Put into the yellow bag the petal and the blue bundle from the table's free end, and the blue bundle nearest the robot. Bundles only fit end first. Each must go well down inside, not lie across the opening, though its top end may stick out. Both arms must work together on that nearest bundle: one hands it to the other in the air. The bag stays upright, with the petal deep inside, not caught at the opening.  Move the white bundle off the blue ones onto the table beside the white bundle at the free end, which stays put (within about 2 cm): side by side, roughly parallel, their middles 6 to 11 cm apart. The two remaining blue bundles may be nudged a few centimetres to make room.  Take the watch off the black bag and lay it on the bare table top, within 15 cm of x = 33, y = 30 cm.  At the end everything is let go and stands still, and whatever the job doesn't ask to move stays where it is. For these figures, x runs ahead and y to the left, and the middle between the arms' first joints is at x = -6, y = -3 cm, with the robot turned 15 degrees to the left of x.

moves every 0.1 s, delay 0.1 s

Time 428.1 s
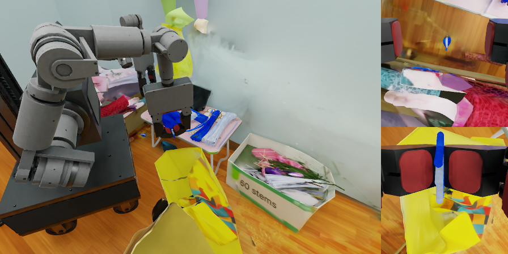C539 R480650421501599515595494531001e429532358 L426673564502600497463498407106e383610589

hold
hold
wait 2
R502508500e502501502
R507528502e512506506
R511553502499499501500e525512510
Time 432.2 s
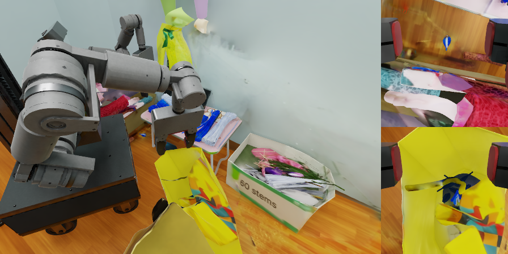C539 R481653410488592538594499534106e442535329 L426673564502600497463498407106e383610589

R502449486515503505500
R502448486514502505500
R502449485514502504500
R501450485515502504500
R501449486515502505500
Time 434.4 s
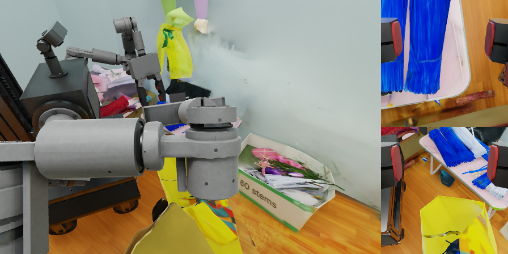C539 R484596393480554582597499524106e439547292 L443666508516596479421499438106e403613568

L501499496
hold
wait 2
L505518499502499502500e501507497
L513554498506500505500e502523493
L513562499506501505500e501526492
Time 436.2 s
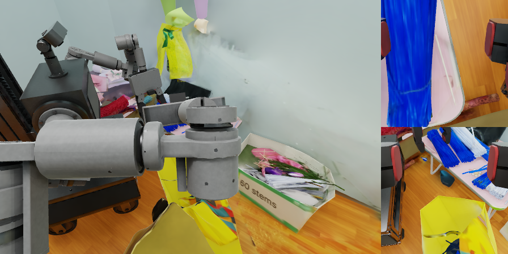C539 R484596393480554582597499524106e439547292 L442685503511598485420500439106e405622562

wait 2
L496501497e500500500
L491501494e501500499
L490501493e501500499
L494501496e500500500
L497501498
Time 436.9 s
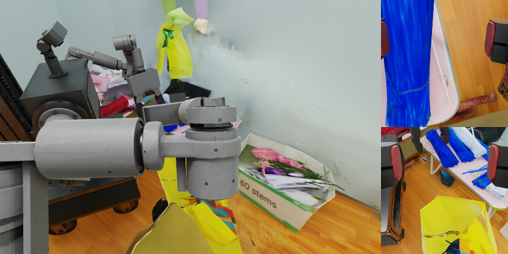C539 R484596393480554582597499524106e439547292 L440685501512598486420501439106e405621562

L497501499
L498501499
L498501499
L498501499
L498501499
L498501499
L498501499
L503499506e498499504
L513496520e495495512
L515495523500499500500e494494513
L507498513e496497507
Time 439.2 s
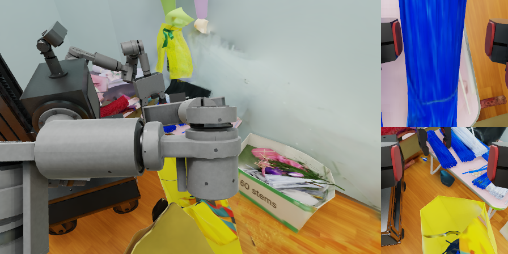C539 R484596393480554582597499524106e439547292 L445693507510598485421499439106e402626566

hold
L501501500500500500460
L500502500500500500460
L500501500500500500460
L500501500500500500460e501507494
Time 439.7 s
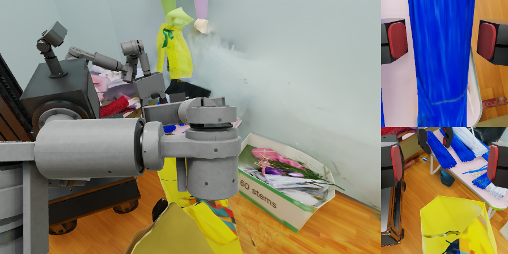C539 R484596393480554582597499524106e439547292 L446693507511598485421500439057e402626566

L500501500500500500460e501507494
L500500499500500500460
L500500499500500500464
L500500500500500500465
L500478500500500500465
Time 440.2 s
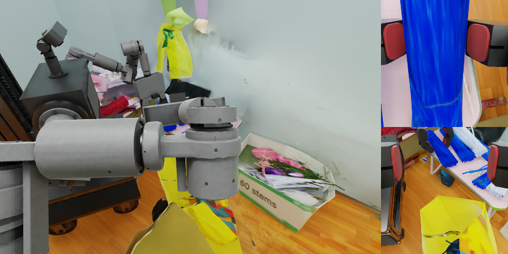C539 R484596393480554582597499524106e439547292 L446693507511598486421500439045e403624564

L500455500
L500447500
L500447499
L500470500
L500492500
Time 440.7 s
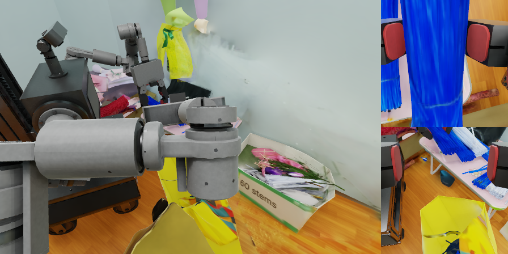C539 R484596393480554582597499524106e439547292 L446671507512598485421500439045e407612562

hold
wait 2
L500502495499501500490e500503499
L499505480495504501490e500507498
L498508461490509502490e500513497
L497509443485513501490e499520496
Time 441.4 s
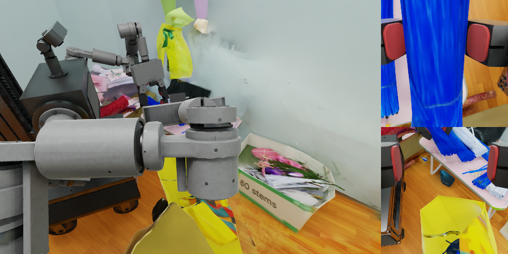C539 R484596393480554582597499524106e439547292 L446673499509597478417495444045e407615561

L496507428481516500490e498526495
L496502417477517499490e497530493
L497494410473517498490e495533492
L500484408471516496490e493535491
L505474411470513493490e491537489
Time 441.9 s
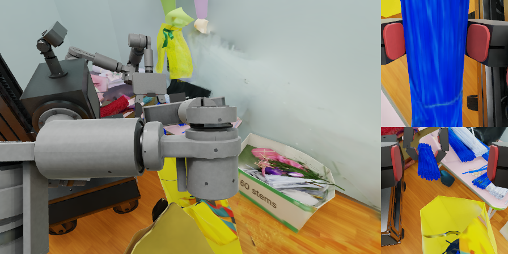C539 R484596393480554582597499524106e439547292 L445671454499578437404481479044e405630557

L512465418469509491490e489538489
L519459429469505490490e486537489
L526456441470501489490e485536488
L532457455473497489490e484533487
L537460468476494489490e484530487
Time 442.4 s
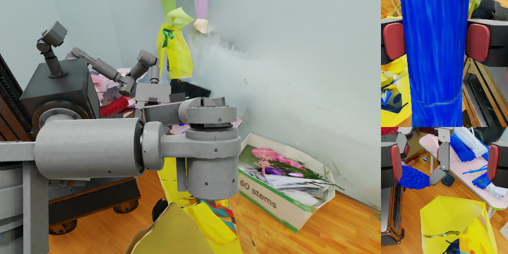C539 R484596393480554582597499524106e439547292 L457649419505533406400496493044e399647551

L539466480480493490490e485525487
L537474490484492492490e487521489
L532481496488492494490e488517491
L525487499491493496490e490513493
L515493500495496497490e494508496
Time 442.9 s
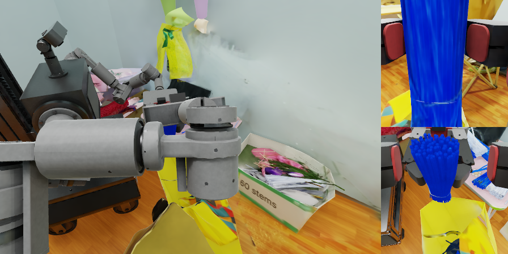C539 R484596393480554582597499524106e439547292 L475636414521504402402507479044e392658546

L505498500e498503499
hold
hold
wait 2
R500503505e499500499
R498511519501500500500e498500499
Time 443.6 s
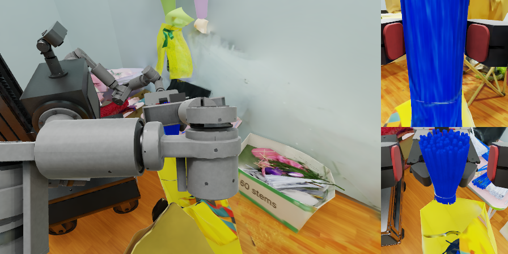C539 R484597394480554582597499524106e439547292 L476636414522503403403507478044e391659545

R496521532e498499500
R492525537e498498501
R491524533501501500500e498498501
R493516522e498499500
R497506509e500500500
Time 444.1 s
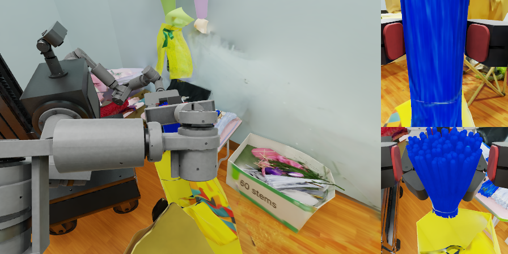C539 R480609410480553582597500523106e438547292 L476636414522503403403507478044e391659545

R499501502
hold
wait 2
R500500500500500500460
R500500500500500500460
R500500500500500500460
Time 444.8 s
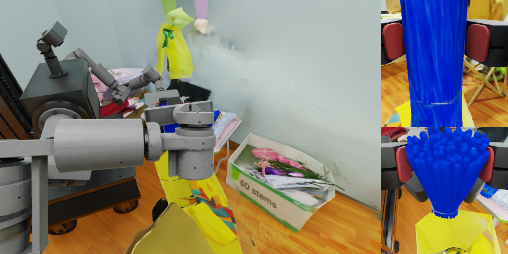C539 R480609410481553582597499523061e438547292 L476635414522502402403507478044e391659545

R500500500500500500460
R500500500500500500460
R500500500500500500460
R501500500500500500460
R500500500500500500460
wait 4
L500500500500500500540
L500500500500500500540
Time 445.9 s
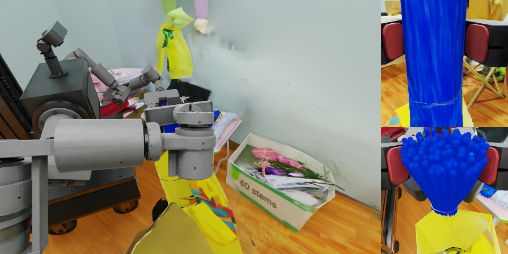C539 R480609410481553582597499523058e438547292 L476635414522502402403508478043e391659545

L500500500500500500540
R500500500500500500460 L500500500500500500529
R500500500500500500460 L500500500500500500540
R500500500500500500460 L500499500500500500508
R500500500500500500460
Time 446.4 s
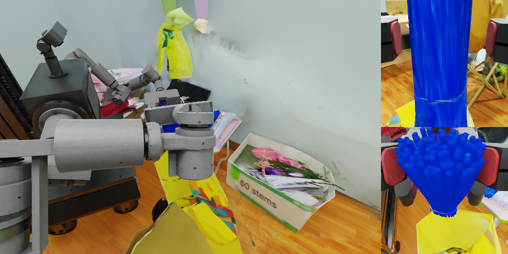C539 R479609410480553582597500523052e438547292 L476635414522502402403507478106e391659547

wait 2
L496488518
L492475537
L491471543
L490471543
L494484524
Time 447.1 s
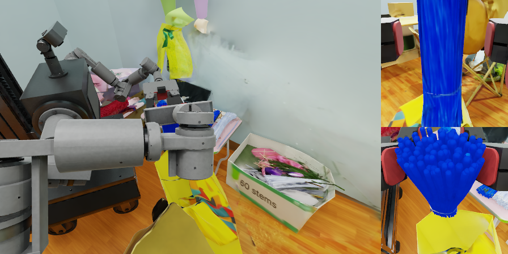C539 R479609410480553582597500523052e438547292 L472624431522502403403507478106e390656554

L499496506
hold
hold
hold
L499504500502501500500e501499499
L495514500506501499500e503497499
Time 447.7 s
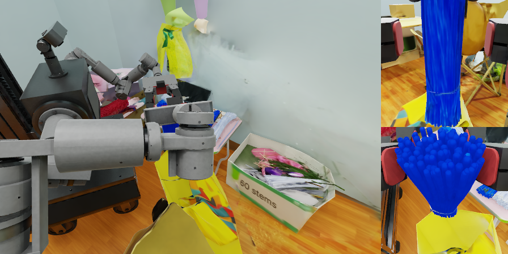C539 R479609410480553582597500523052e438547292 L472624432521503402403507479106e390654557

L492528502512502499500e505495498
L494541508518501499500e509492496
L498551518523499500500e511489496
L507557533526496500500e513487495
L517557549528492501500e514485494
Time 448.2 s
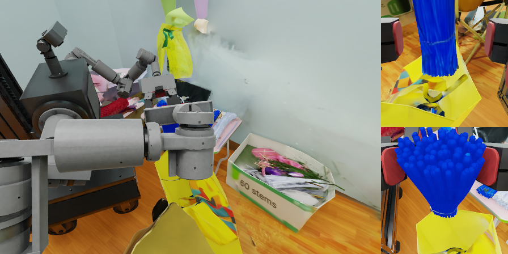C539 R479609410480553582597500523052e438547292 L470647440522537410403514482106e395650556

L524552566529487502500e515483494
L529542581528483503500e515482494
L531529591526479503500e515482493
L527515594522476503500e513483493
L521504592518475502500e511484494
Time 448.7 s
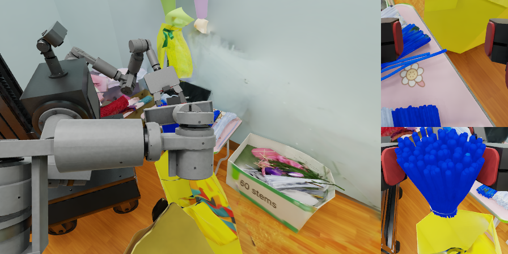C539 R479609410480553582597500523052e438547292 L484667483542575449411522459106e401642552

L513497584514477502500e509486495
L506493570510480501500e508488495
L502492551507484501500e506491496
L500494529504490501500e504494498
L500497511501496500500e501498499
